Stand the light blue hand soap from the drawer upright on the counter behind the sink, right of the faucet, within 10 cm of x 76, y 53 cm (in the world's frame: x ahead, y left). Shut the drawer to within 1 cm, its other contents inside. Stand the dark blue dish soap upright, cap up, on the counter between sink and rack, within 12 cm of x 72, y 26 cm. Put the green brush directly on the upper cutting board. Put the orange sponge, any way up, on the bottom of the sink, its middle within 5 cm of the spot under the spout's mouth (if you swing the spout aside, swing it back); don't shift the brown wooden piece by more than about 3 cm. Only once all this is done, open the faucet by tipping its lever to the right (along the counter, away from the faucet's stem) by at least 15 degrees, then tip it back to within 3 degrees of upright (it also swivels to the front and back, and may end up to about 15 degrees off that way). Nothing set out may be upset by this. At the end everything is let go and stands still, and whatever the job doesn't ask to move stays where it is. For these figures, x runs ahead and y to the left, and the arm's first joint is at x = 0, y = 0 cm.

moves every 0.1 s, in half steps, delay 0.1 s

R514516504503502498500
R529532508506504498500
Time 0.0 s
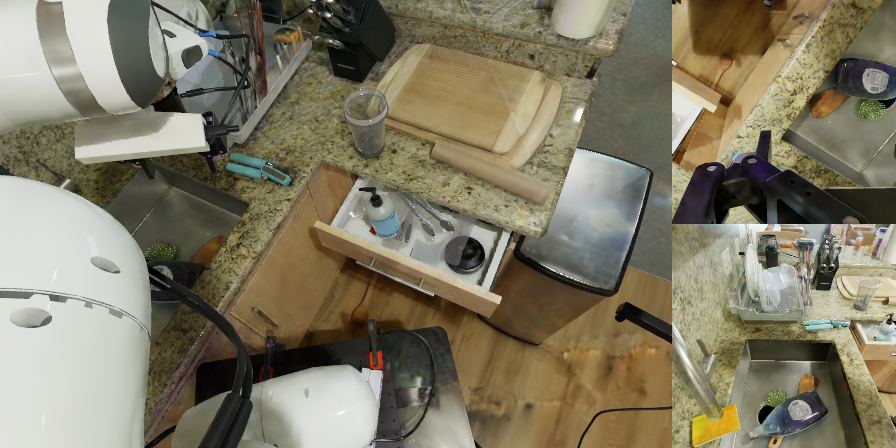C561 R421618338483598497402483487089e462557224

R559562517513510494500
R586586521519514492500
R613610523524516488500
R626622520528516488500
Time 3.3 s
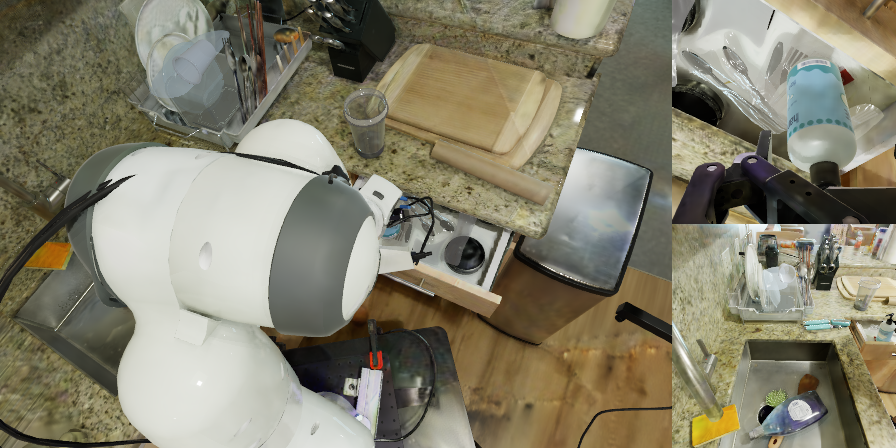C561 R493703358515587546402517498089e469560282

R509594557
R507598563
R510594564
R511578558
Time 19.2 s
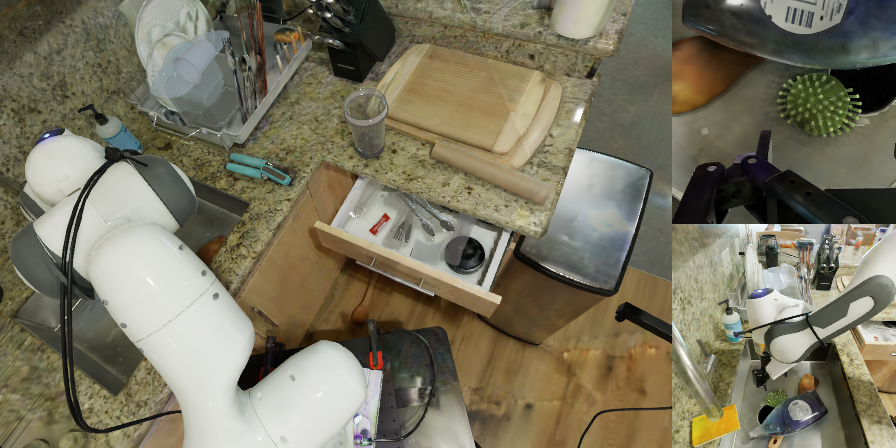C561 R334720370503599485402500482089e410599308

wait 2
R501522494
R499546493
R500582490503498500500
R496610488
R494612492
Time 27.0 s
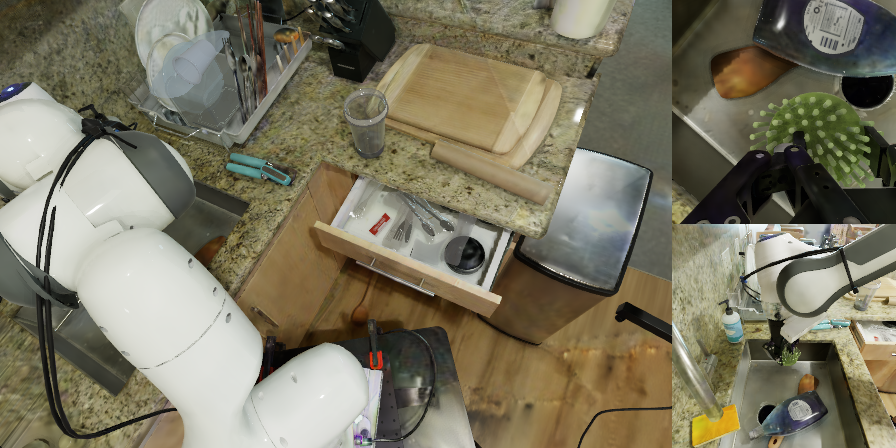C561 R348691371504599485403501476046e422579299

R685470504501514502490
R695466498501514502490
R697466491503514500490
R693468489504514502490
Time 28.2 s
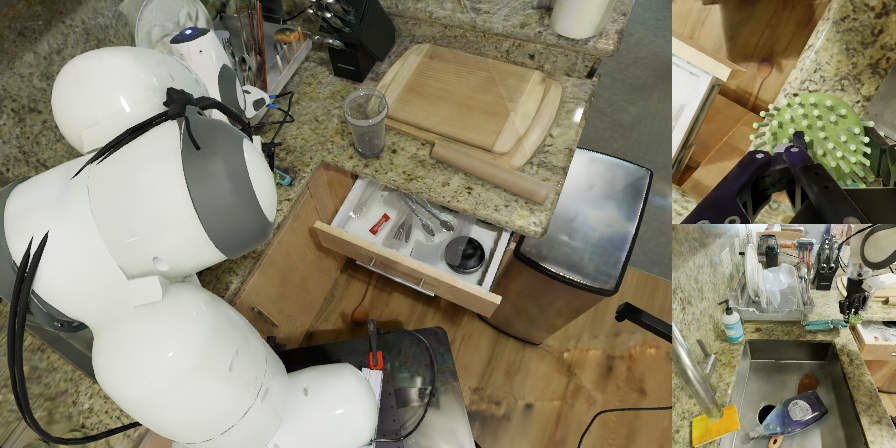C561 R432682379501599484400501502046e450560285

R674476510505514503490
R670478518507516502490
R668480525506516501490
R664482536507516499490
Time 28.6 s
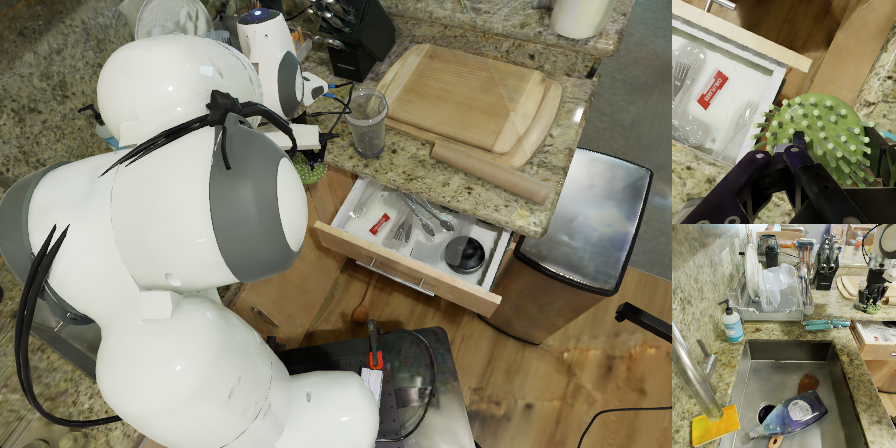C561 R459680381499599486401500511045e456559284

R662484550507514499490
R662490565510514500490
R662496578509516498490
R662504591510516497490
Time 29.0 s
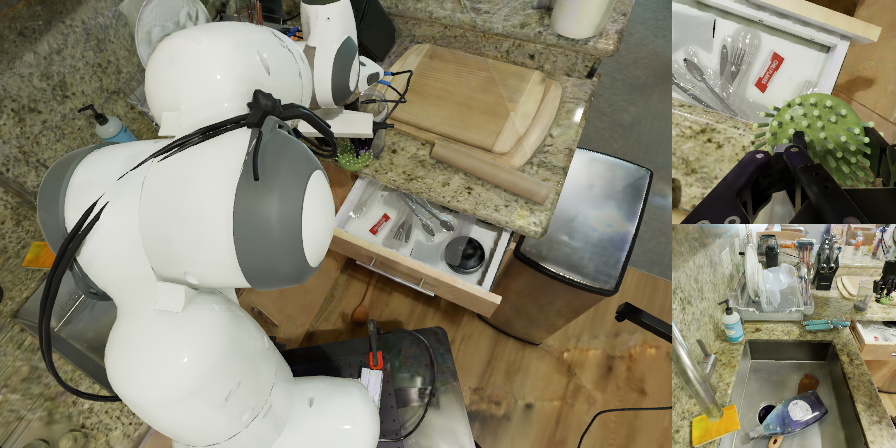C561 R485677387498600491402500521045e461561288

R661508602510516497490
R657512613512516496490
R656514621513516494490
R500500500500500500490
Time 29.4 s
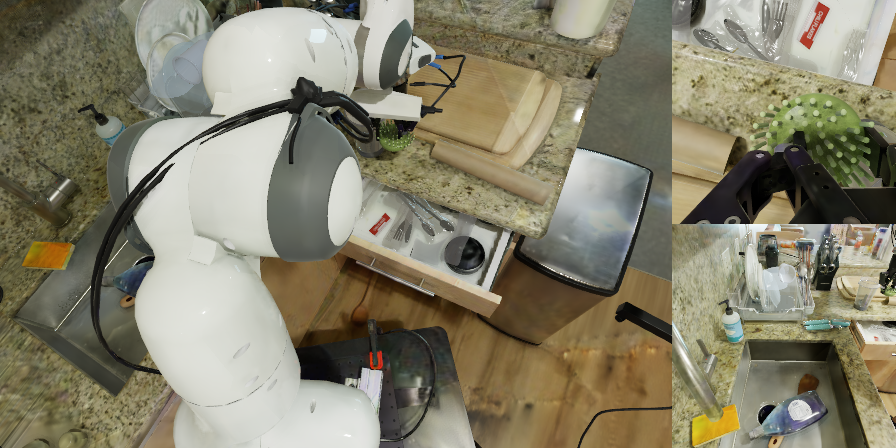C561 R503677396498600496404500529045e465566295

R500500500
R490500490
R493500491
R496500488
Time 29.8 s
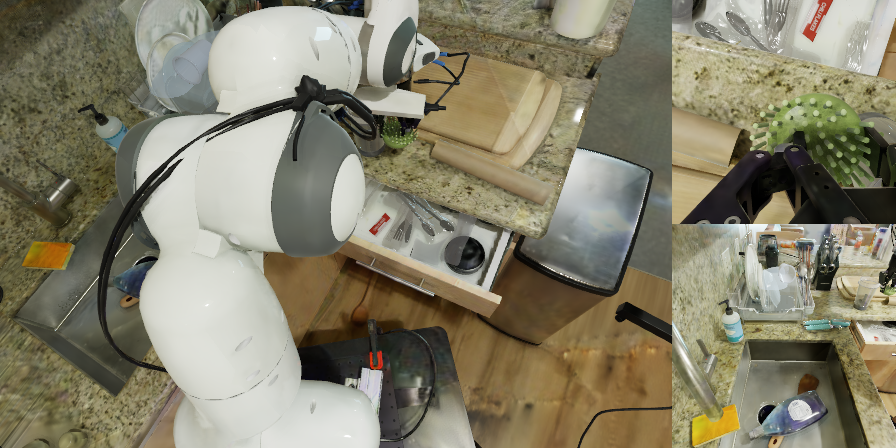C561 R504677398498600496404500529045e466566296

R496500488
R515498480
R534496473
R566496470500500500490
R589494470
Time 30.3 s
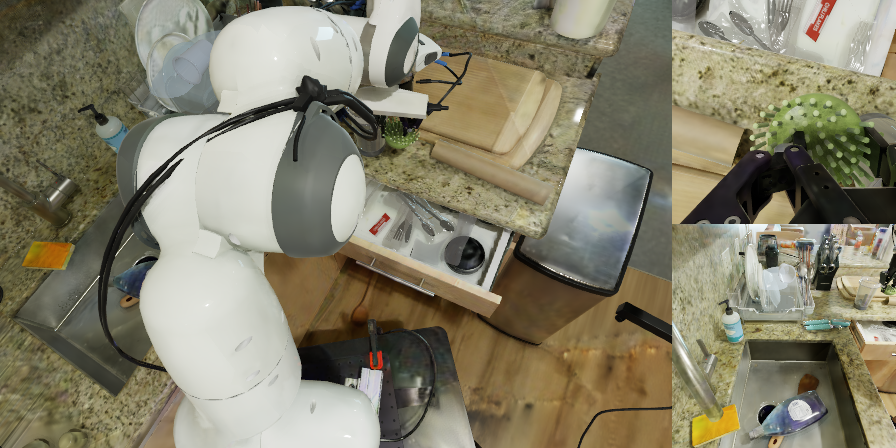C561 R507677397499600496404500528045e467567296

R603496505504506499490
R606498543507508499490
R606504597512512496490
R608512636513514494490
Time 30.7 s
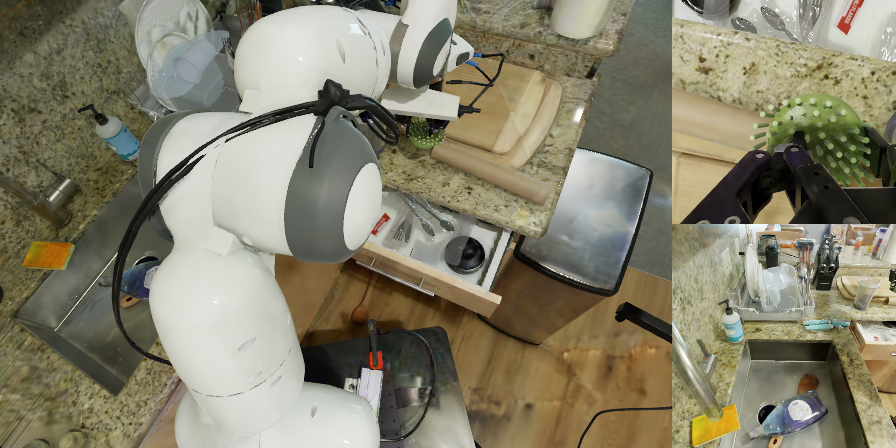C561 R522676398499600499406499533045e471570299

R609522656512514493490
R608528662512516493490
R594538640508514494490
R578544620506512495490
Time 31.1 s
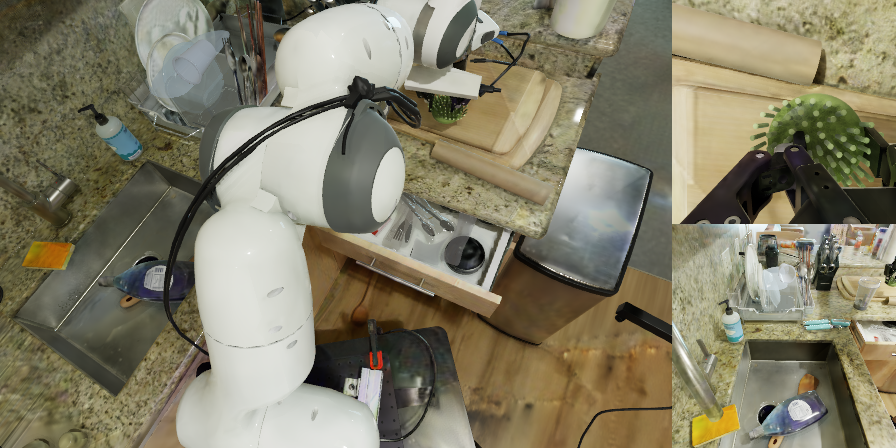C561 R537678417503600507408500539045e477582310

R556554593503510498490
R541558574503508498490
R531564558503506500490
R523566545
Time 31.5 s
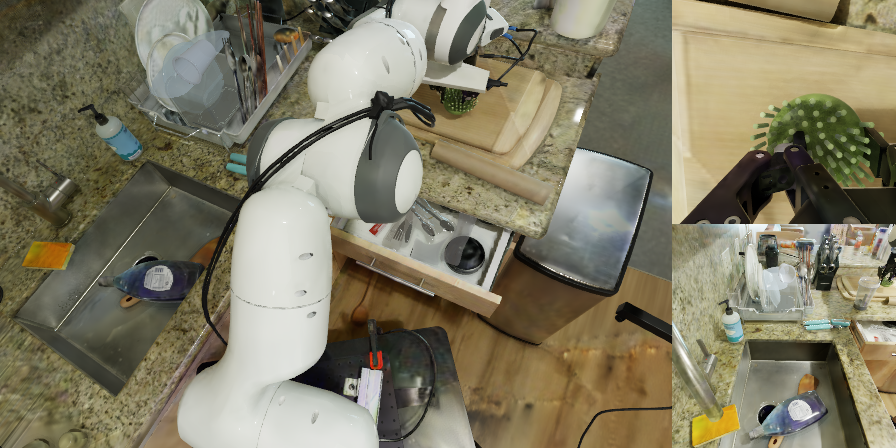C561 R543687427504600508409501542045e482596319

R519560536
R518552532
R514532527
R510514523
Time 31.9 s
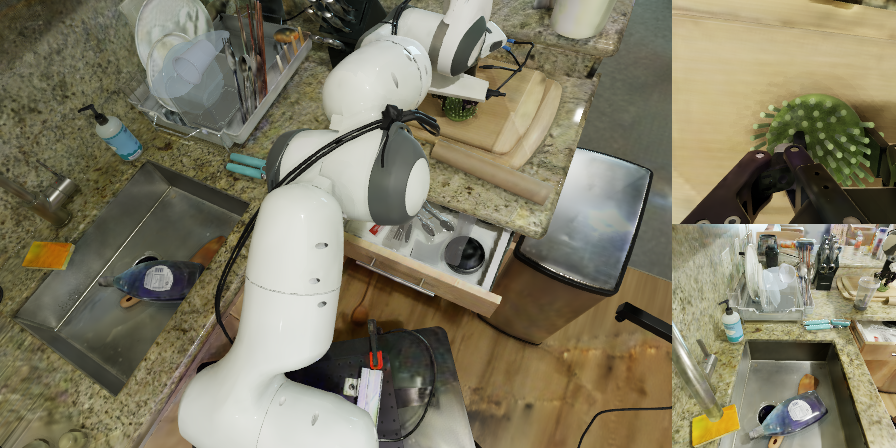C561 R545695430504600509409500542045e484604322

R506512513
R503512510
R503512508498504501533
R503512508498504501533
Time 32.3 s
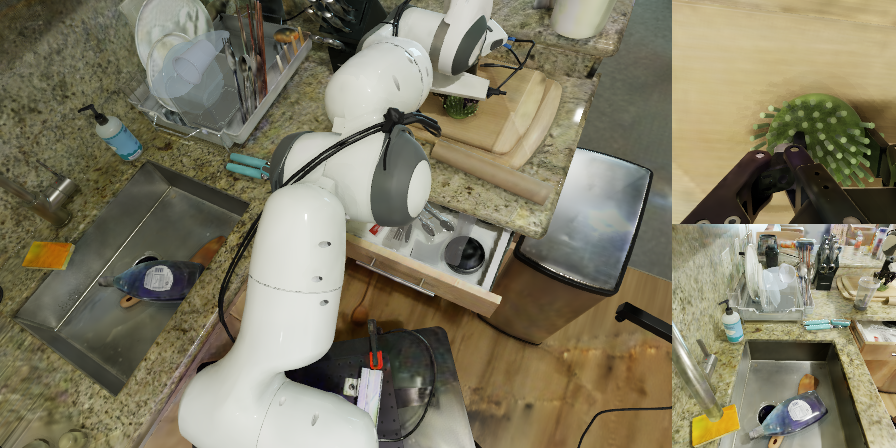C561 R546695431504599509409500542045e485606323

R502512506498502501533
R504508505500502500524
R502496503500500500515
R501488502500500500506
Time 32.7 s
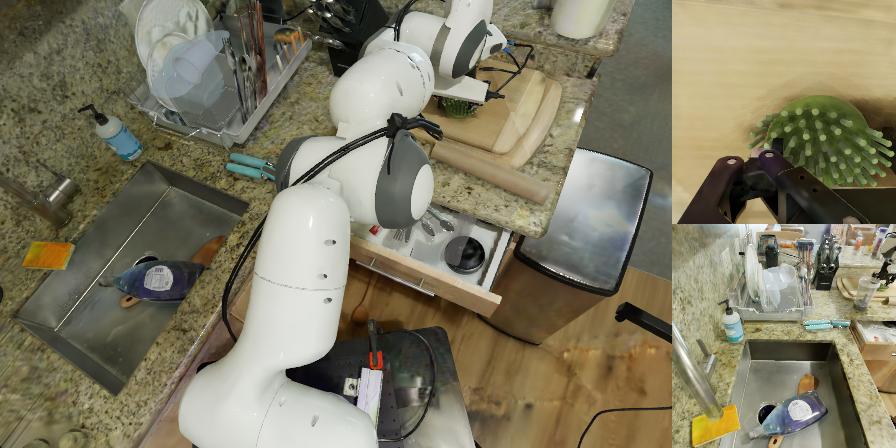C561 R546698432504600509410500543078e486609323

R499486498
R499490498
R499496496
R498500494
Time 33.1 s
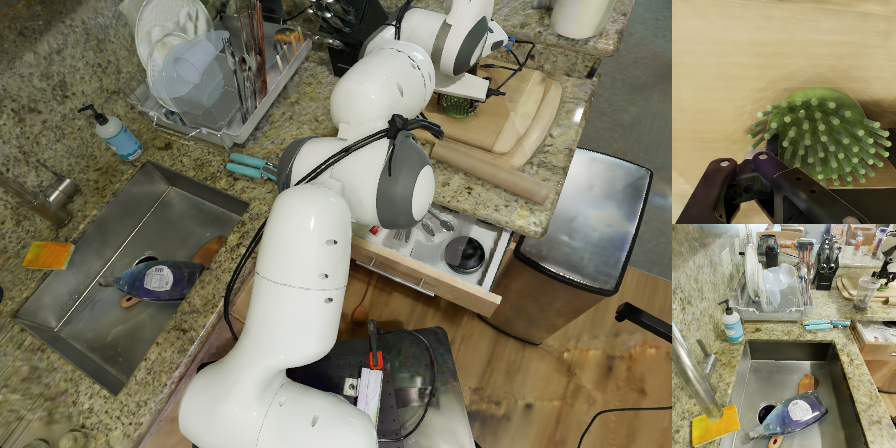C561 R546697433504600509410499543078e486609323

R498500494
R498500494
R498500494
R498500494
R498500494
R498500494
R499498496
R499496496
R499496498
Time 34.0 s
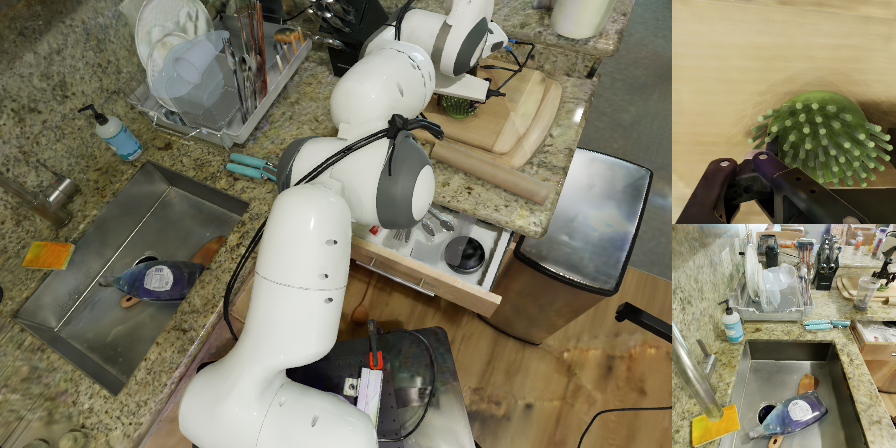C561 R546697432503600509410499543078e486609323

hold
hold
hold
hold
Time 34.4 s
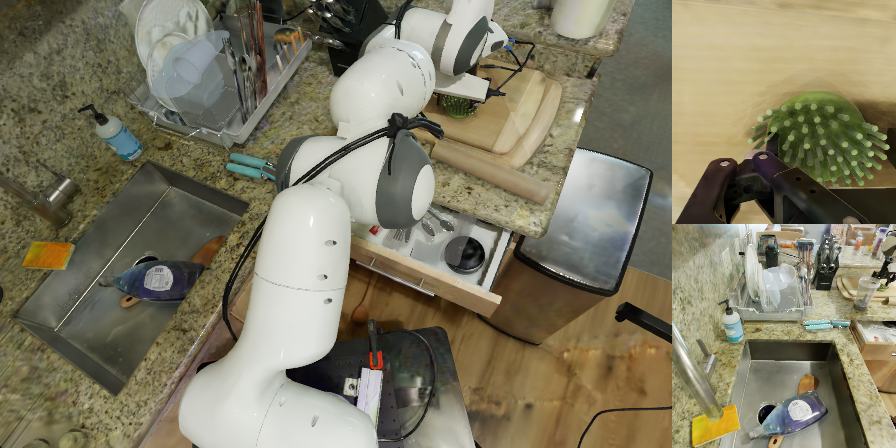C561 R546697432503600509410499543078e486607323

hold
R499480496
R497460492
R491426482
R485402471
R472404443497500500460
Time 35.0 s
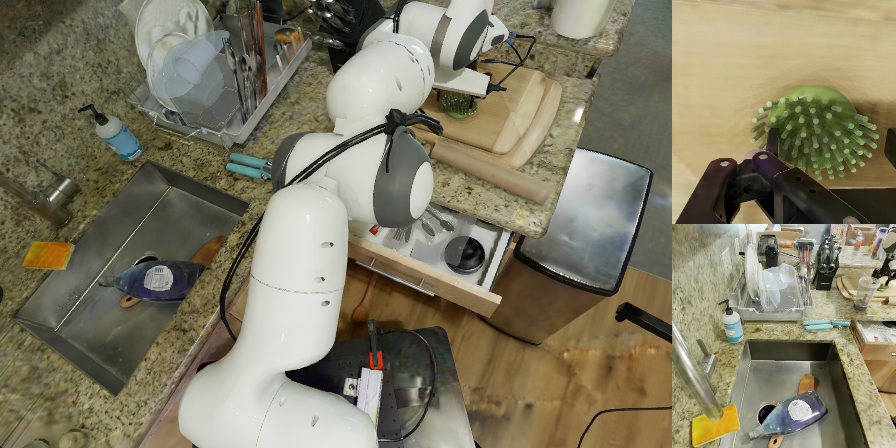C561 R545689432504599510410499543078e484602321

R461416416493500501460
R443454377488500502460
R430484348488500502460
R421508330488500502460
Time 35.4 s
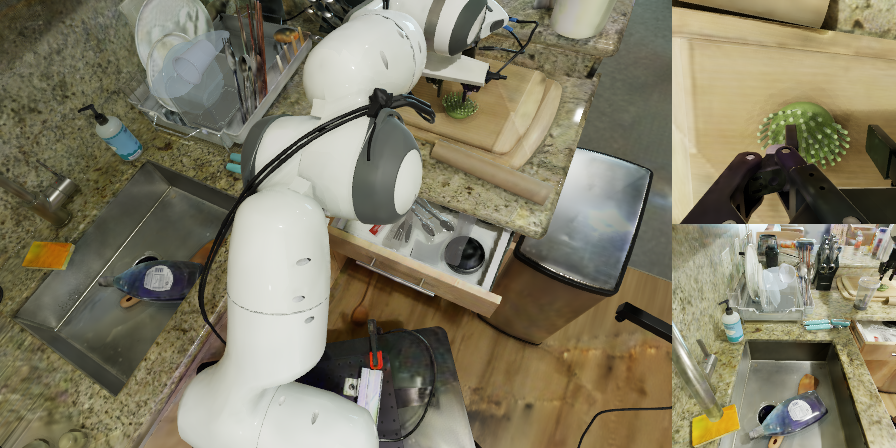C561 R538679420503600506409501543045e479587313

R417520318488500502460
R416524314490502500465
R417522316493502501475
R419516322493502501485
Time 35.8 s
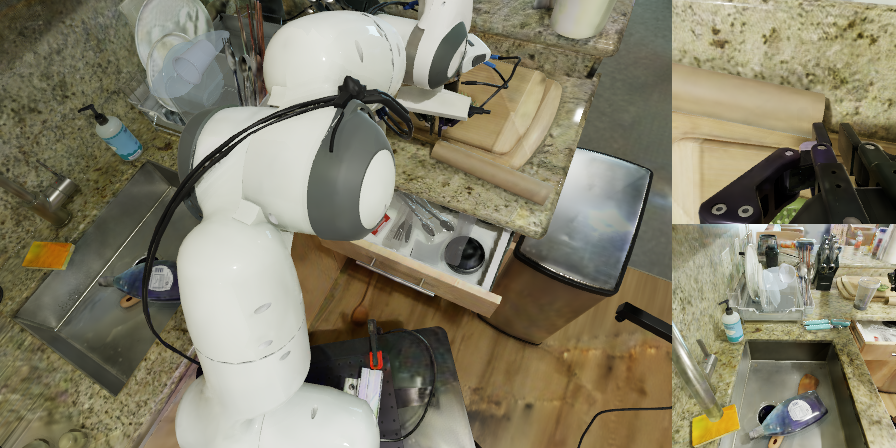C561 R526684395502600497409503541005e471571300

R422512325494504499495
R425510329494504499500
R426508334497504500500
R427508338497504500500
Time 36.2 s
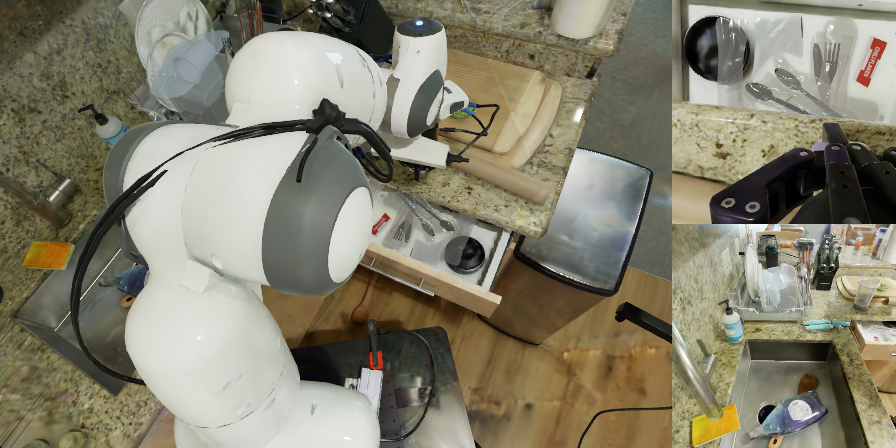C561 R513688369501599490408505540000e467560284

R430508341497506500500
R432514347499506498500
R434520350499506498500
R439542362500506497500
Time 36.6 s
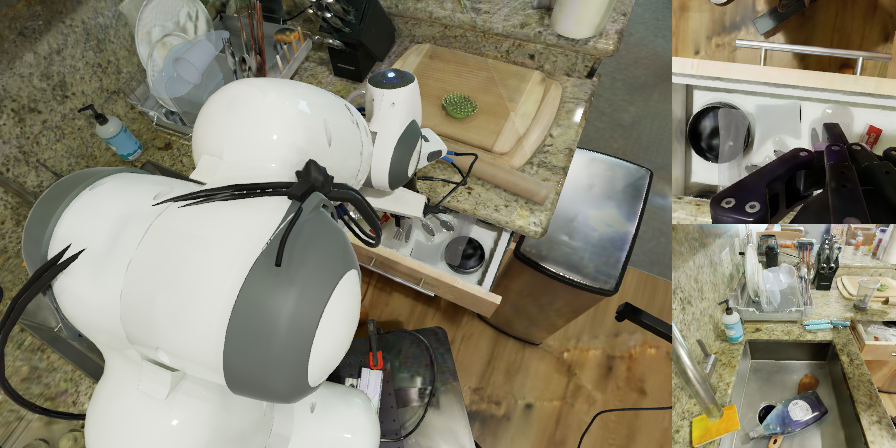C561 R501693343501599483408508539000e465555268

R443560374502506496500
R458592408505506493500
R472616436507506492500
R493640472507506489500
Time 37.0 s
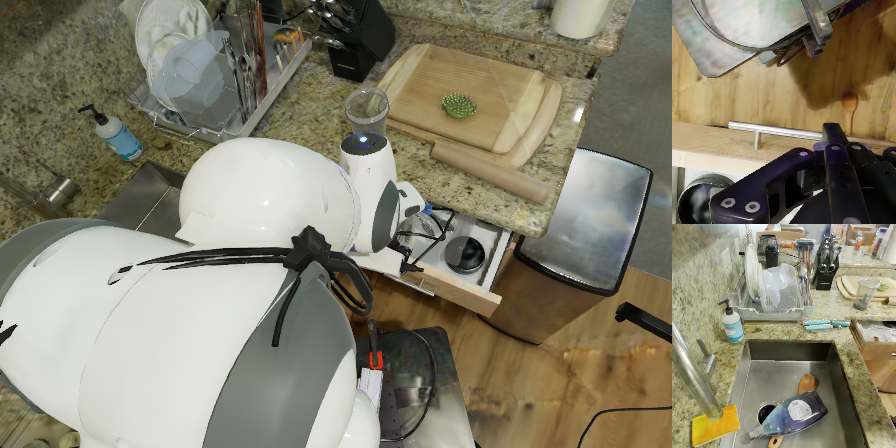C561 R490706323503598482408509538000e464554264

R510660497506506488500
R526660520506506488500
R537656534504506486500
R554626562510504484500
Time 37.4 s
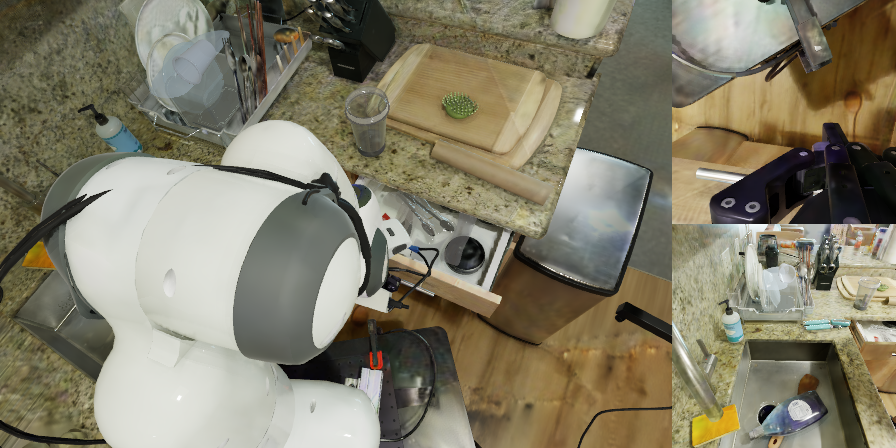C561 R487726319506599486408511539000e465559282

R568596589516504482500
R585562619525502480500
R597536635529502479500
R603520643534502478500
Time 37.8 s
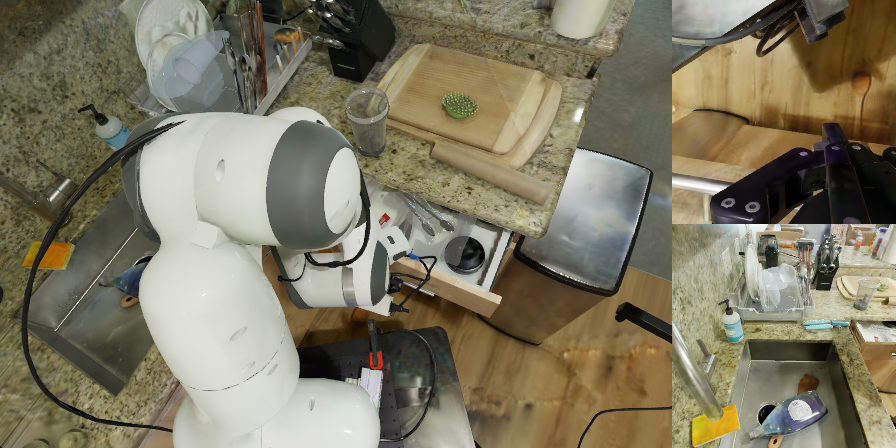C561 R492736330512599496409512539000e465569300

R606512646535504477500
R500500500500500500500
R500500500500500500500
R492500483
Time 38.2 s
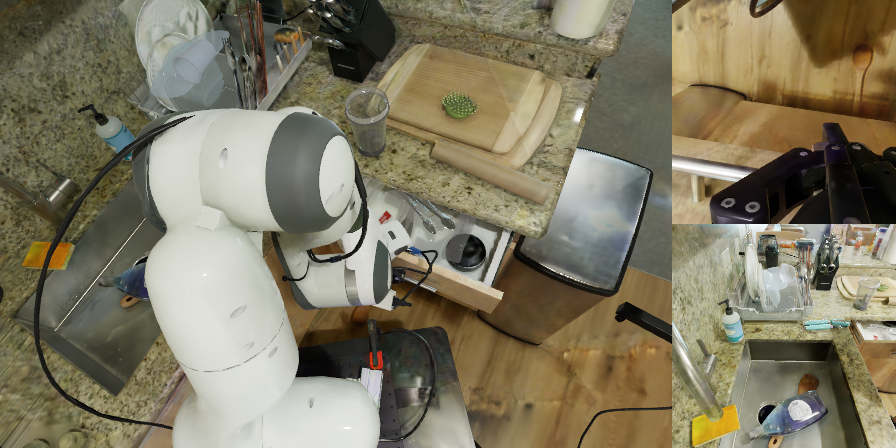C561 R491738331512599499408512537000e463571303

R508492504
R521488519
R524488524503504498500
R524490524503504498500
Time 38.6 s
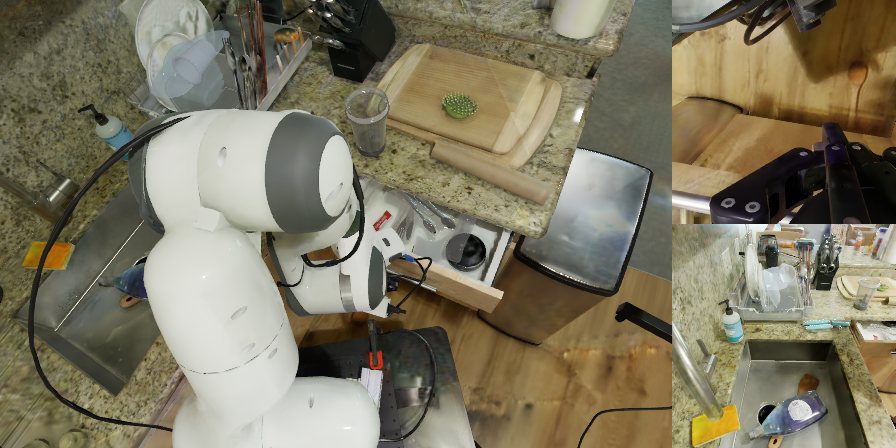C561 R489738328511599498408511537000e463571303

R526490523
R526492520
R522496515
R517498509
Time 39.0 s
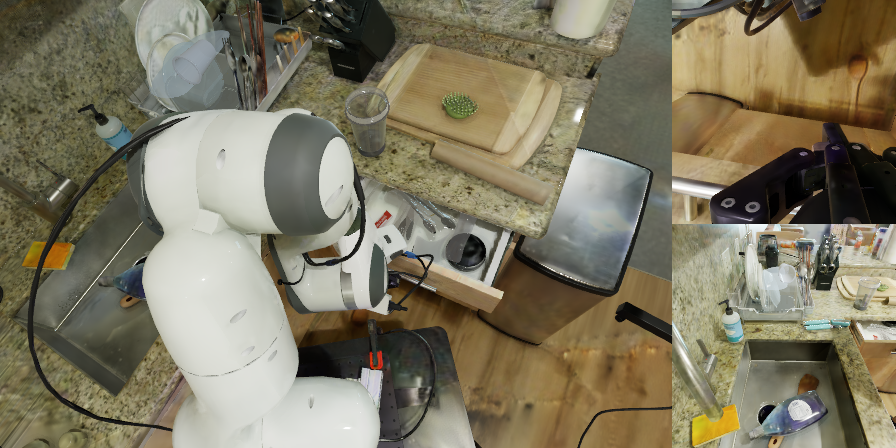C561 R491737331512599500408511538000e463571302

R510502503
R503502500
hold
hold
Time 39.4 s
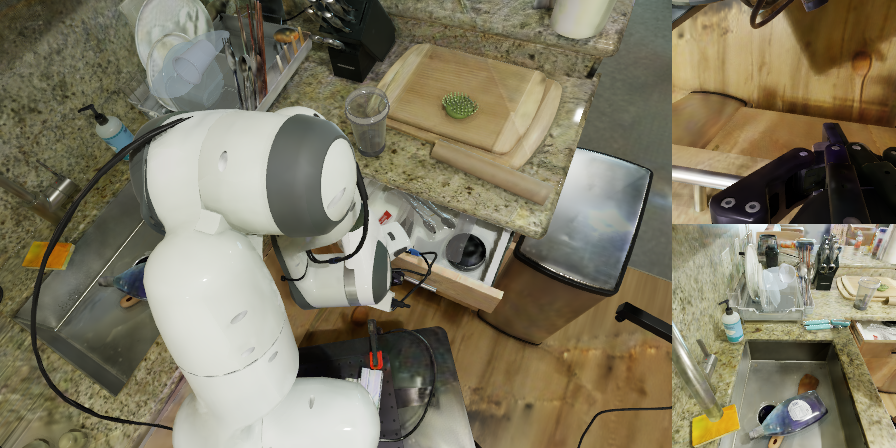C561 R492737331512599499409512539000e464571302

hold
R505502506502500499500
R510500515
R516500523503502500500
R520500525
R521500527503502500500
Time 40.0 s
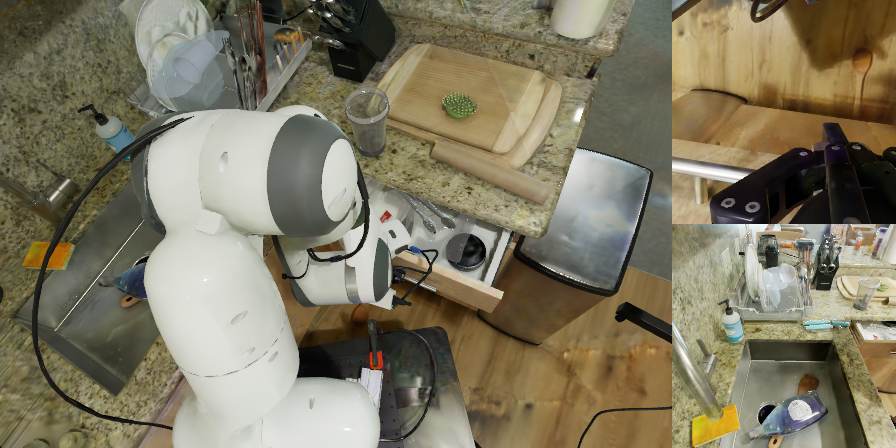C561 R494736334513599500409512540000e465571302

R520502528503502500500
R519500533
R524500540506502498500
R526500543507502499500
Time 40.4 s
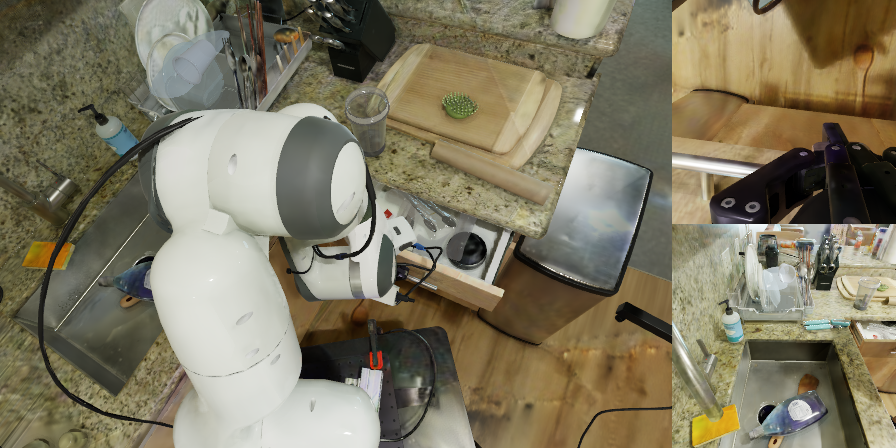C561 R495736335512599500410511541000e466571302

R528500544509502498500
R530502550509500498500
R532502553510500497500
R538504564515498493500
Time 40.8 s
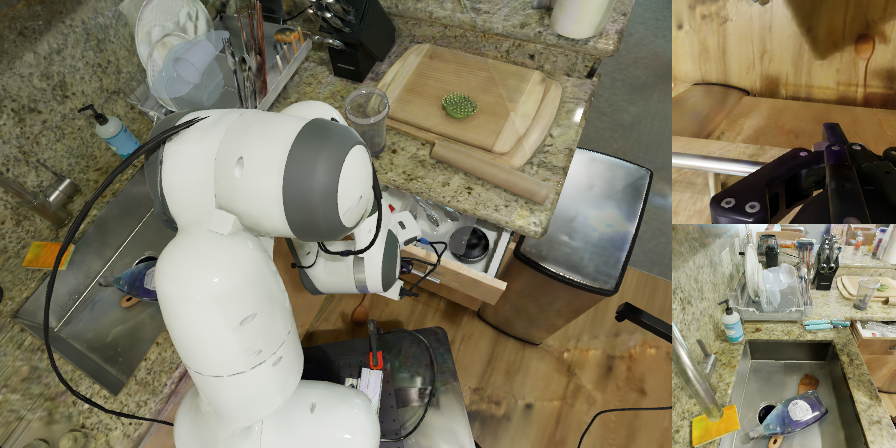C561 R499735339513599502410511543000e468571302

R543506573518498491500
R548506579523498490500
R552506584524498488500
R555506584526498487500
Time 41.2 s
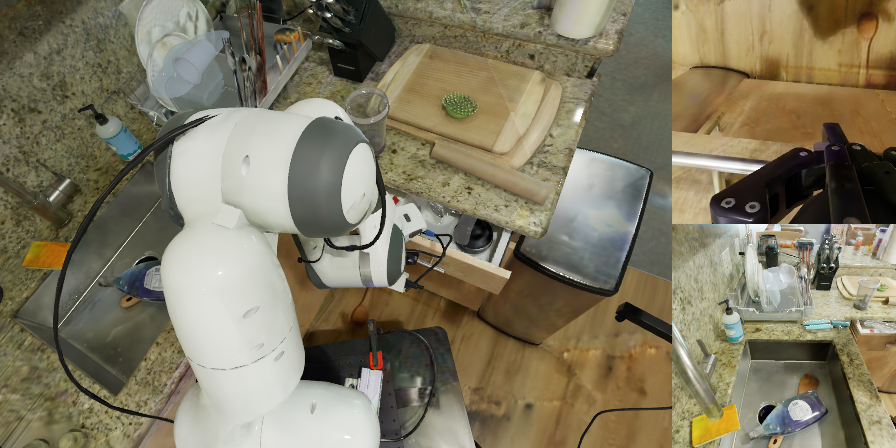C561 R503735347516598509411510544000e468573304

R555506584526498487500
R555506584526498484500
R553506586526498484500
R553506586526498484500
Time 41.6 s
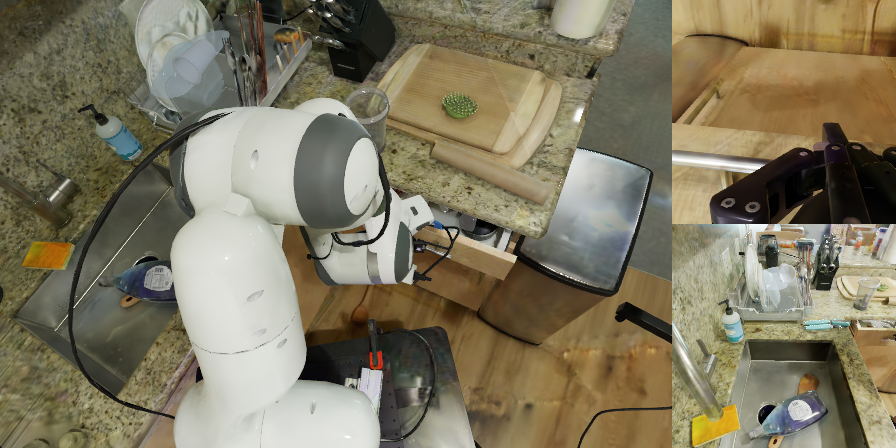C561 R510734356520596519411510544000e469577308

R553506586526498484500
R555506584526498484500
R556504583526498484500
R550504575523498487500
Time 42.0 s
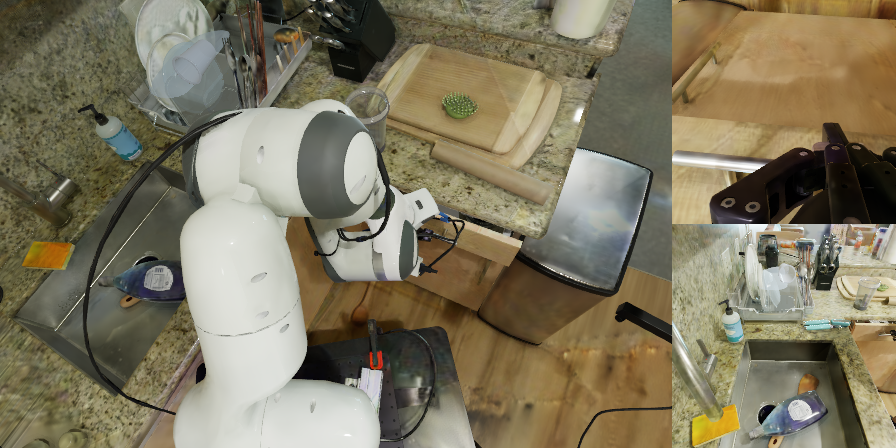C561 R515734365525593528411510545000e469582313

R545504569518498488500
R537502560515498490500
R532502553514498492500
R529502549512498493500
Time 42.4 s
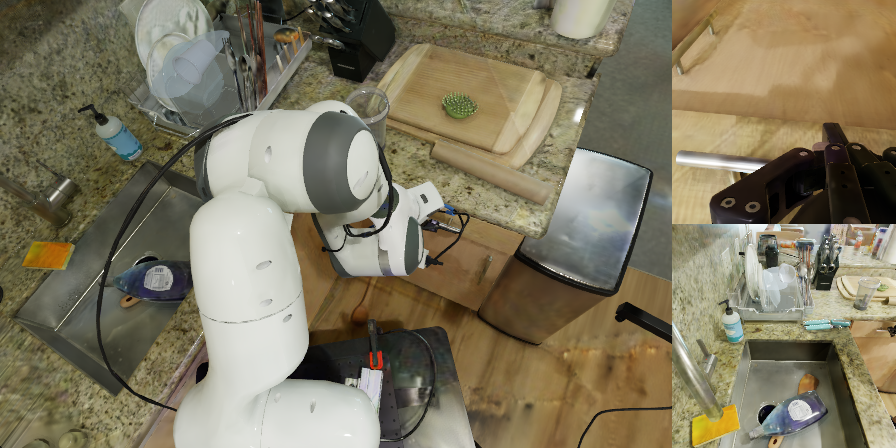C561 R520735372527591533411510545000e469586316

R527502547511500494500
R528502544511500494500
R528502544511500494500
R521502537509500495500
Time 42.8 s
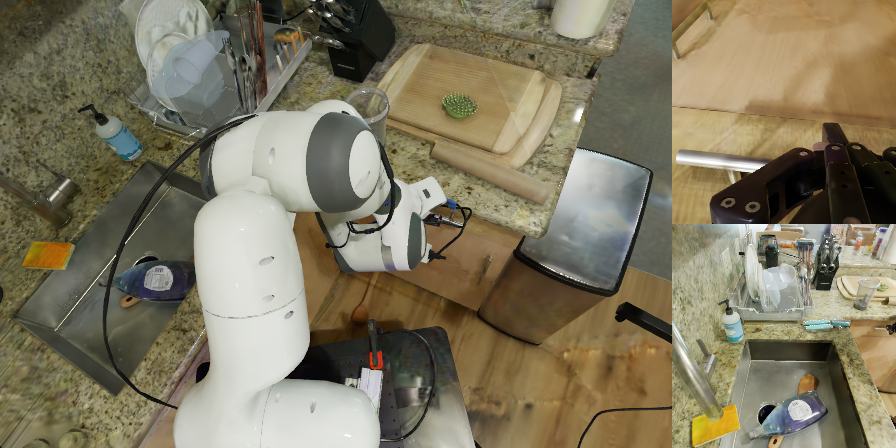C561 R522735375528590534411511545000e470587317

R519502531509500495500
R517498530510500497500
R514498530510500497500
R514496530510500497500
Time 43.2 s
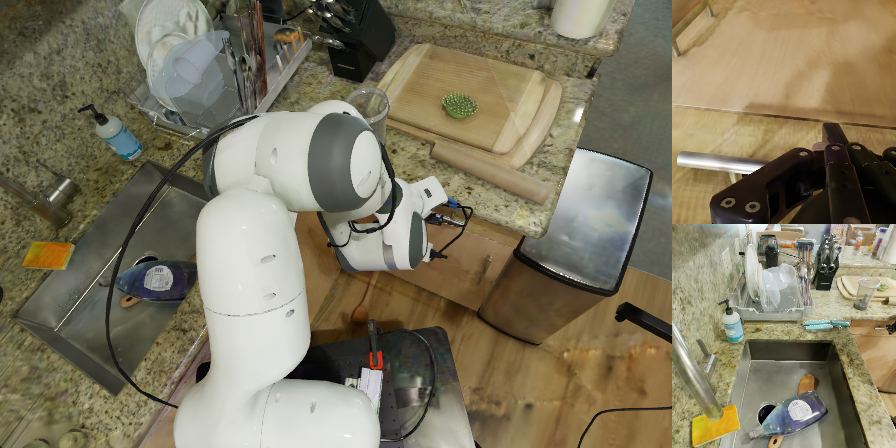C561 R522735375529590534411511545000e470588317

R514496530510500497500
R514496530510500497500
R514496530510500497500
R502484516504500499540
R491470502500500503540
R466444473489500509540
R442418446478498515533
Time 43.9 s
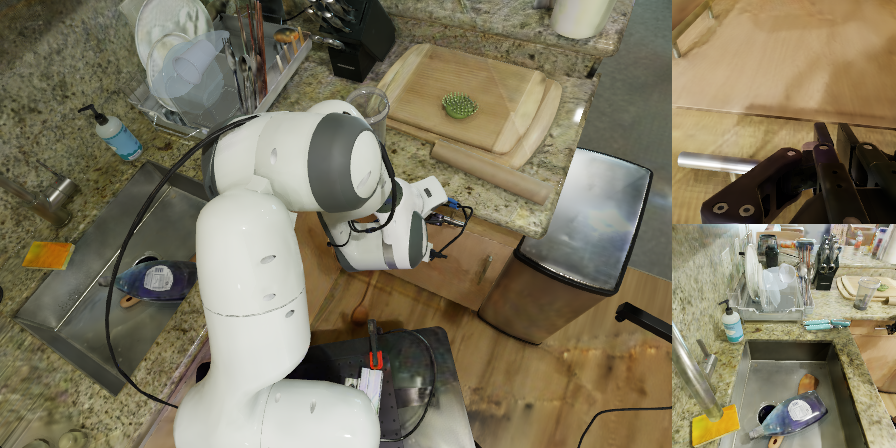C561 R522734375528591532412511546022e469584314

R403394436472492517524
R370382430469486519514
R339386452474476518505
R319396478478470515500
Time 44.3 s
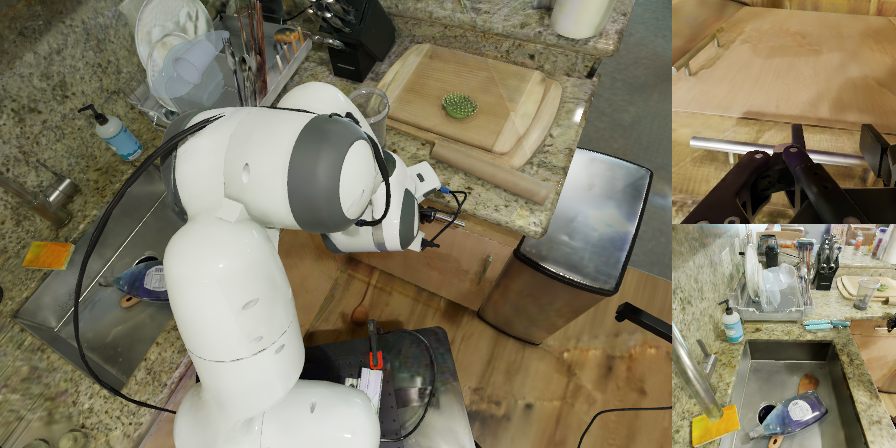C561 R509720369520596519410511541046e467571301

R313412506483464511500
R317426523488462507500
R321436535489460506500
R330442543489462506500
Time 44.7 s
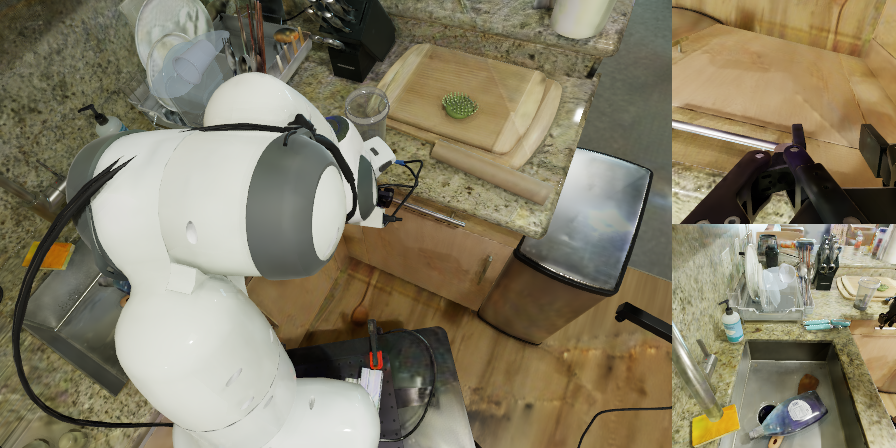C561 R482707373513598514403509523046e461561287

R333442551489462506500
R333444557489462506500
R327448553492460506500
R321454548492458506500
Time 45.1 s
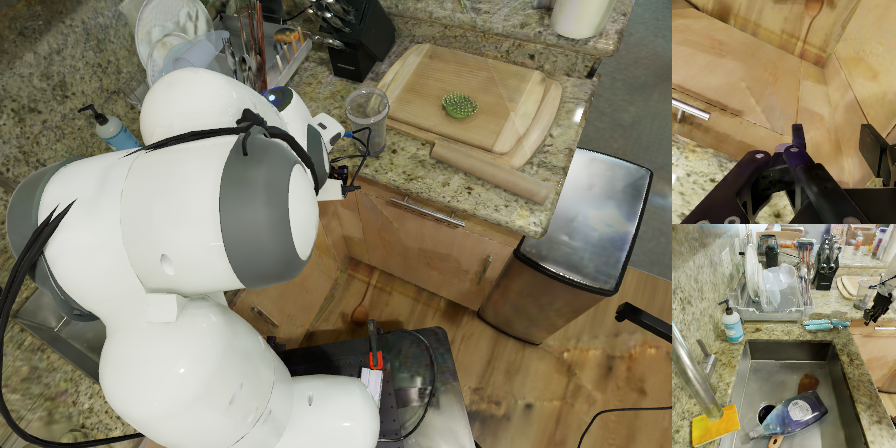C561 R457697381508599512400508503046e456559283

R315462535493456508500
R312468524495454509500
R310478508497450510500
R309486494499448511500
